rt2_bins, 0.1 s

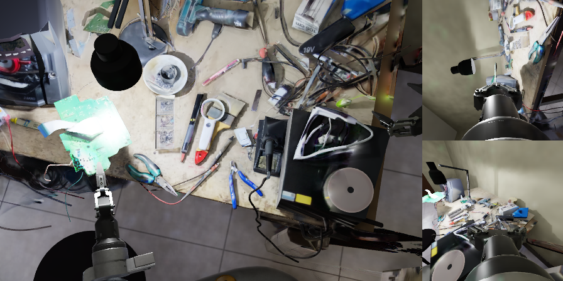R 416 -447 245, 75 32 -58, 38 -93 -1, 103. L 453 203 183, 99 -9 -5, -3 19 -98, 2. Camera 127 36 1318, 27 -7 -96, -27 -96 0

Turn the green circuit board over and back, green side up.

0 128 128 128 128 128 128 0 128 128 128 128 128 128 255
